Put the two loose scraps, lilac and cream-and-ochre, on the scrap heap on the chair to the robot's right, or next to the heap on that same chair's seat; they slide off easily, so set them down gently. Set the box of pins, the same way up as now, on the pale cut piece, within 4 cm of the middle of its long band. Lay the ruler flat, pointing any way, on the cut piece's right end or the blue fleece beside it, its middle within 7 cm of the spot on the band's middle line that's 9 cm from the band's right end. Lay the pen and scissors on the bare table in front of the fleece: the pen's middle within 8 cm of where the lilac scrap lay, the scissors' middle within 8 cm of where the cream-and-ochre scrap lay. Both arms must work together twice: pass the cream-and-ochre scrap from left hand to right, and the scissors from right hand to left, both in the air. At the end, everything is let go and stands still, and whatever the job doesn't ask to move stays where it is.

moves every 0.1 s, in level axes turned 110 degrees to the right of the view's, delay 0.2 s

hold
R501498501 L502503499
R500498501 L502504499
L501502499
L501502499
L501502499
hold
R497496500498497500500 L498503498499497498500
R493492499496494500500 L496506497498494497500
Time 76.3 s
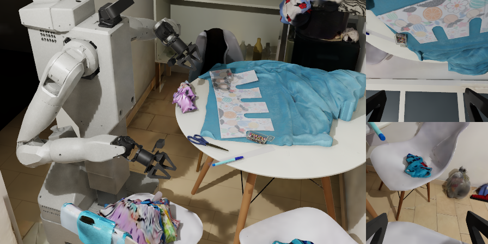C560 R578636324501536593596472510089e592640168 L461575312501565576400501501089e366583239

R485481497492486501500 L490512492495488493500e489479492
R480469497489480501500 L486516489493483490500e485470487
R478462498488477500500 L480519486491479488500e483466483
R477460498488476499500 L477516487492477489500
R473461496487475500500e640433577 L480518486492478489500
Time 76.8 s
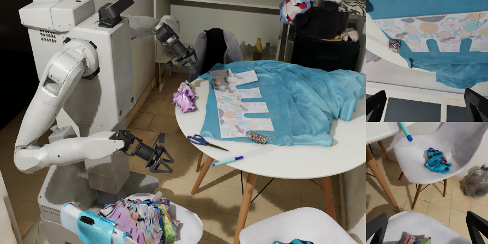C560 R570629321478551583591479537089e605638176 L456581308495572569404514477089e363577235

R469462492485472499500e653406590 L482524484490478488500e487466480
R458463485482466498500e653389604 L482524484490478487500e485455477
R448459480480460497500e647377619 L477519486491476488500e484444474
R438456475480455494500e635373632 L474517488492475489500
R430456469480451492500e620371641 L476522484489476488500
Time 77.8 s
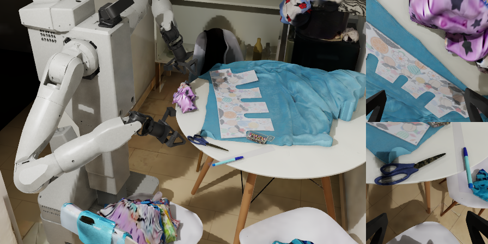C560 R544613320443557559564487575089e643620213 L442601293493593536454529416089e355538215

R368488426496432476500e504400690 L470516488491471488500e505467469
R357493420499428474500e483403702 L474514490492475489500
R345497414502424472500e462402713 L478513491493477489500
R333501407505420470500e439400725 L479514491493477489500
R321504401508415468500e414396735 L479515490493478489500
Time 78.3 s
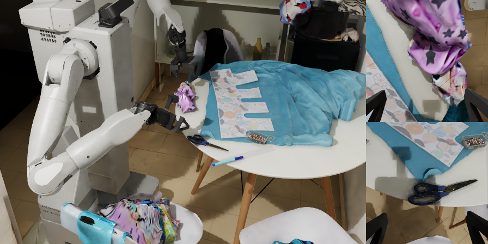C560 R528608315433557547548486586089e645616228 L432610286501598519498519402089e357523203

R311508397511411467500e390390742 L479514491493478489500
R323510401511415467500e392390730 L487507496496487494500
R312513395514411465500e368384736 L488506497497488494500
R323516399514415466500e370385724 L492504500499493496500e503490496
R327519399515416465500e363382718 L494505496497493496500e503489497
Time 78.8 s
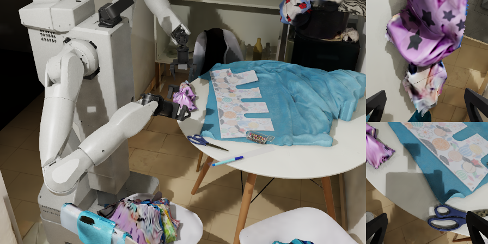C560 R511605310425557534530484594089e643611246 L424617281514598510534505406089e359520194

R332521401516418465500e357380711 L492505496498494498500
R344524405516422465500e361384697 L496505496498495498500
R357526410516426465500e366388684 L498501499
R370528415516431466500e371393670 L499499502
R383529421516436467500e378398655 L499499502
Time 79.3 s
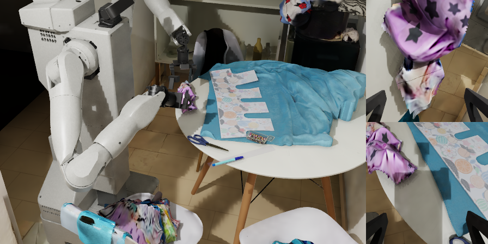C560 R495602304421558520511481598089e636606264 L422620279518598507542499409089e359517193

R397530428516442468500e386403640
R412529436515448470500e396409624
R427529443515454472500e408415607
R441527452514461475500e420422590
R454525462513468478500e432430574
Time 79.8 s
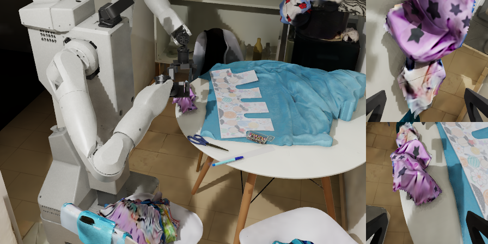C560 R478603293423564500482478596089e624598283 L422620279518598508542499409089e359517193

R466521471511474481500e444441559
R476516479509480485500e457452544
R484510488507487490500e469465530
R490503496505493495500e482478517
R495498501503498499500
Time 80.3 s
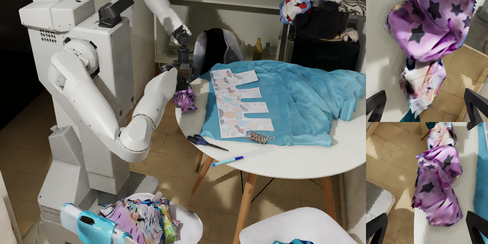C560 R468609284436576488456476587089e611586299 L422620279518598508542499409089e359517193

R499498503
hold
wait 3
R498503500 L500503500500498499500
R495505500501501501500 L500505501501496498500
R488510498503503502500 L499510502502491498500
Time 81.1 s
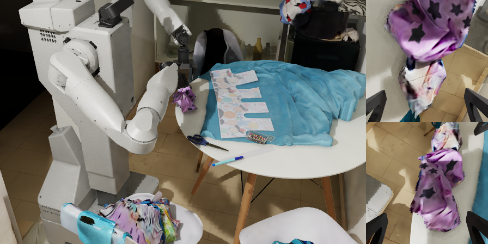C560 R466609283438578489452474584089e605581303 L422620280518598509543500410089e359518193

R481514495505505503500e484509502 L498515501501487497500
R478517491505505503500e480511503 L499512501501490497500
R479515490504504503500 L500508502501494498500e500498503
R483508495503503503500 L501503501500497499500e501494505
R489508495502502501500 L500502498
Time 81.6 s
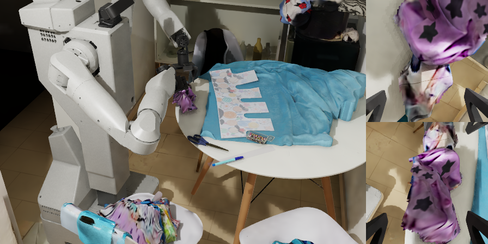C560 R458616283434575501460465585089e601585303 L421624281520597515557501418089e359519192

R495504497e494498503 L500503496
R497500498e497494503 L501502498
R499498498
R498496501 L500501498
R499498500
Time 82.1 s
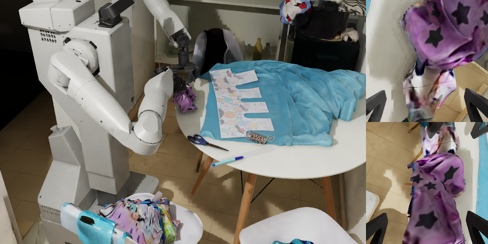C560 R456619282434575503462463585089e597588303 L421624282520597515558501418089e359519193

hold
R499498499
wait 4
L501502499
L502504498
L503510497
Re500490505 L504515498
Re500487506 L504519498
L504520500e496507514
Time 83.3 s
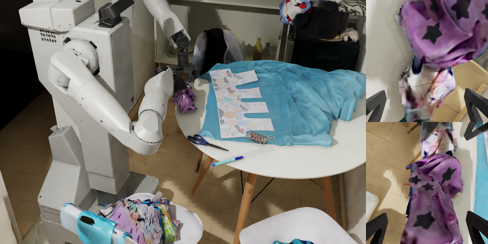C560 R456618282433575503463463585089e597587303 L421628280520597515559500419089e359519194

R499503502 L501517502e497505513
R499508503 L500516499
R498517506 L501511499
R497524509e500498501 L502507501
R497525509e499500500 L501503502
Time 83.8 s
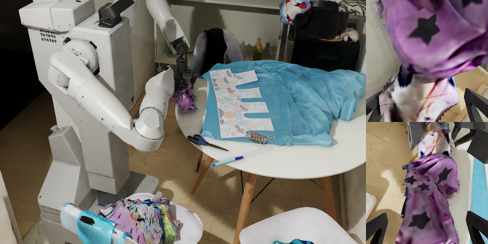C560 R455619284433574504463462584089e597585304 L422635279521597514558499419089e358522198

R498522509 L500501502
R498514506 L500500502501500500495
R499511504 L500500502501500500495
R500507500 L500500501501500500492
R500504500 L500500501501500500492e500497504
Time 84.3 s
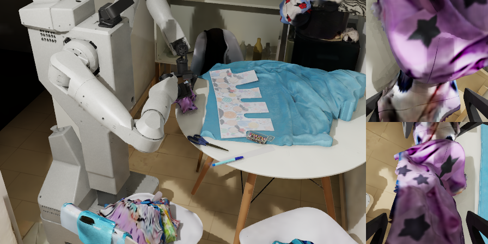C560 R454628287433575504463462585089e597585304 L422636280521597514558499419084e357523199

R500503500499500500460 L500500501500500501492e500497504
R501503500499500500460 L500501498499500500492
R501503500500500499460 L501500500500500500492
R504506500499501498460 L500499501500500500492
R504507499499501498460 L500499501500500500492
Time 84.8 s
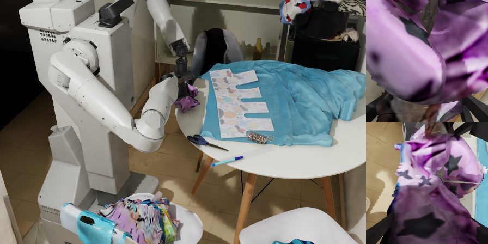C560 R452626288431573504463460584069e597585304 L422637279521597514558500418069e357522199

R504506499499500498460 L500500500500500500492
R503505498499500498460 L500500500500500500492
R503504499 L500500500500500500492
R503504499 L500500500500500500492
R503504499 L500500500500500500492
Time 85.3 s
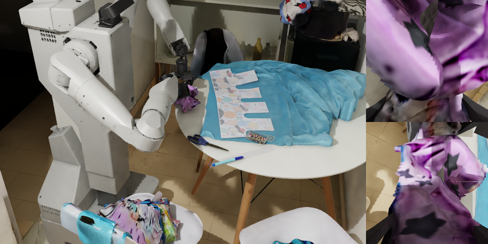C560 R452627288432573505463460584069e596585304 L422636279521597515558500418061e357522199

R503504499 L500500500500500500492
R503504499 L500500500500500500495
R503504499 L500500500500500500495
R505502499 L500500500500500500506
R508499499
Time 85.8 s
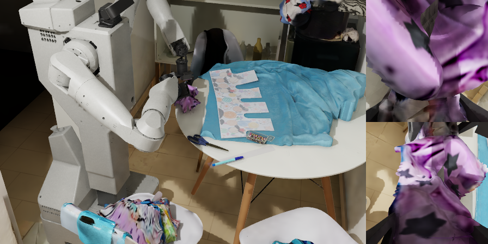C560 R452627288432573505463460584069e597585304 L422636279521597514558500418059e357522199

R515493500e514499496
R521487501e521496495
R526482504
R528478505
R529475506
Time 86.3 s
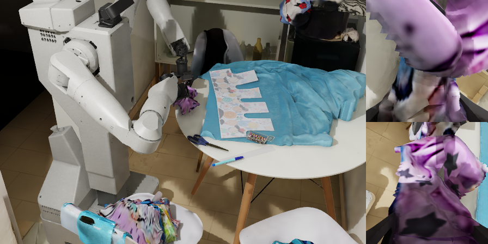C560 R460626288435576503462464585069e603583303 L422636279521597514558500418059e357522199

R527472510502501502490
R520478507
R513484504 Le501495505
R504489501 Le501495505
R500492499
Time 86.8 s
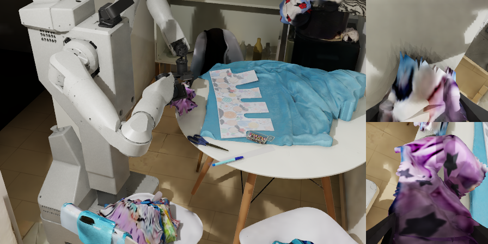C560 R472618290435576504463464586069e614578300 L422636280521597514558500419059e357522200

R498493500
R497493500
R497493500
R497493500
R498495500
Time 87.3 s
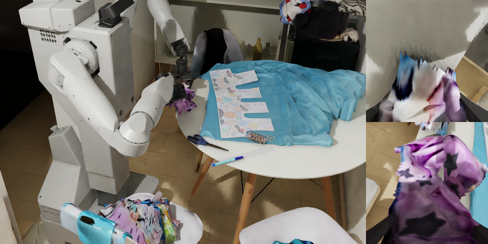C560 R472618289435576504463464586069e616578300 L422637279521597514558499418059e358521201

R499497500
hold
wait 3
R508499502499503501490
R517498504499505501490
R539498509498512501490
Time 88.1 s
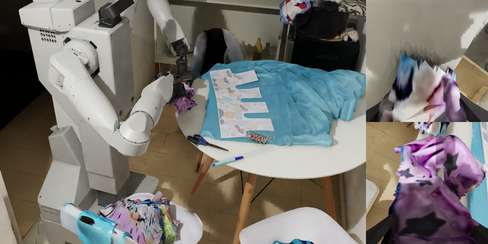C560 R472616289434575504463463585069e619577298 L422637279521597514558499419059e358521201

R557500513497518501490
R571501513496522501490e568506446
R579501515496525501490e573499436
R587499517496527501490e576492427
R594498518496529501490e578485417
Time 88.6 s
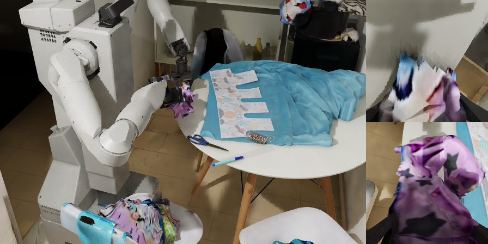C560 R491613294433573516483464592069e635578286 L422637279521597514558499419059e358521201

R603499518496532501490e580478405
R611500517495535501490e580470393
R619502515495538502490e578463382
R627504513495541502490e575455371
R634508509495544502490e570448361
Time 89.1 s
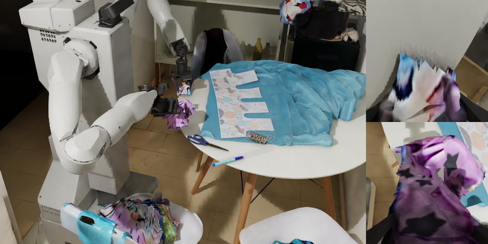C560 R511612299437572529505467594069e652575268 L422637279521597514558499419059e358521201

R643511506494547502490e564439352
R650515501494550503490e557431345
R658519497493552503490e548423340
R665524491493556503490e539415337
R672529485492559503490e529409336
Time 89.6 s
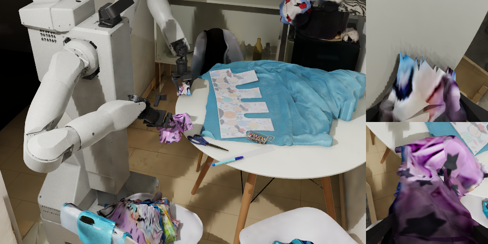C560 R536614302445572543533471590069e667566242 L422637279521597514558499419059e358521201

R679536478492561503490e520404339
R685540474492564502490e510400345
R690544469491566502490e502398353
R695548464491568502490e495398364
R693555462491567502490e491405382
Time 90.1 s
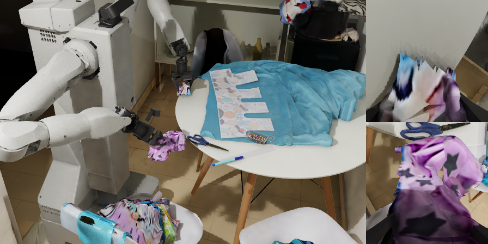C560 R560619301456572554559478577069e674555218 L422637279521597514558499419059e358521201

R689562459491566501490e489414402
R676571460492562500490e490431428
R660579462492557499490e492450455
R630584463493546498490e496473484
R589581469494531498490e501498508
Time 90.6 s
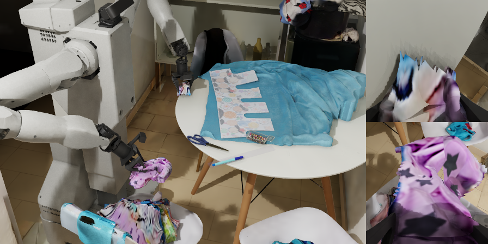C560 R598634296482574565591487540069e675541199 L422637279521597514558500419059e358521201

R549570477496518499490
R524560485497510500490
R505542492497503500490
R499525500
R499516501e501509513
